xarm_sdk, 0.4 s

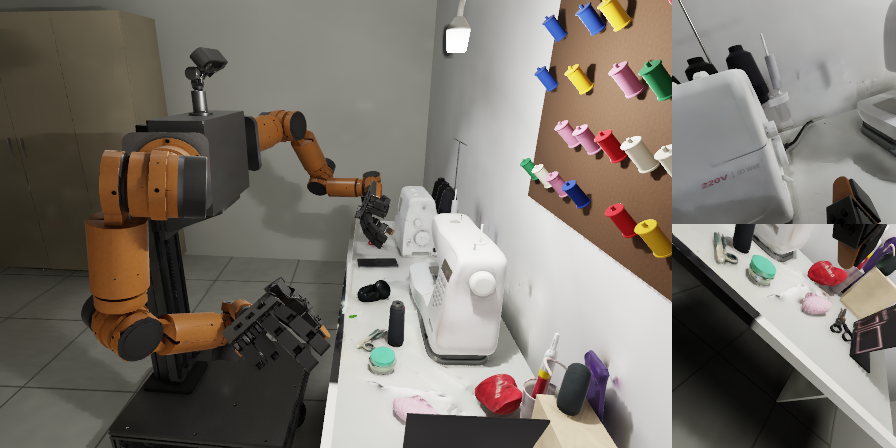R 343 -542 195, 79 3 -61, -3 100 1, 150, tips -94 -46 167, -184 -207 116, -160 -231 112, -38 -91 42, -19 -109 35. L 521 237 165, 82 -1 -57, 24 -91 35, 151, tips -95 46 167, -183 208 115, -160 232 111, -37 91 43, -19 109 34. Camera 456 -1215 715, -10 93 -34, 99 10 0
right.set_servo_cartesian([343.2, -542.3, 194.9, 179.0, 52.2, -179.2])
right.set_gripper_position(850)
right.move_thumb(-94.0, -45.6, 167.1)
right.move_index(-183.6, -206.5, 115.9)
right.move_middle(-160.1, -230.6, 111.7)
right.move_ring(-37.7, -90.7, 41.7)
right.move_little(-19.0, -109.1, 34.6)
left.set_servo_cartesian([520.6, 237.1, 164.8, 148.6, -47.9, 38.9])
left.set_gripper_position(850)
left.move_thumb(-94.6, 46.2, 166.8)
left.move_index(-183.2, 207.7, 115.1)
left.move_middle(-159.7, 231.8, 111.0)
left.move_ring(-36.9, 90.7, 42.7)
left.move_little(-18.7, 109.2, 34.4)

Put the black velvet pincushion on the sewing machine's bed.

right.move_index(-183.5, -206.5, 116.0)
right.move_ring(-37.8, -90.7, 41.6)
right.move_little(-19.3, -109.3, 33.8)
left.set_servo_cartesian([503.3, 128.8, 150.9, 152.3, -43.2, 37.6])
left.move_thumb(-94.2, 46.0, 166.9)
left.move_index(-182.9, 207.5, 115.5)
left.move_middle(-159.3, 231.5, 111.6)
left.move_little(-19.0, 109.4, 33.7)
